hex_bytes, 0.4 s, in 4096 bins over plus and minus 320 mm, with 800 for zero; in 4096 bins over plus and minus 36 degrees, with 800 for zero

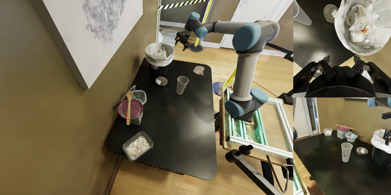R 304 678 1129, -17 97 16, -69 -24 68, 85. Camera 985, -1 79 62, 100 1 0

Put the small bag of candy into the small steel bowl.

51F563AD79887C3741014
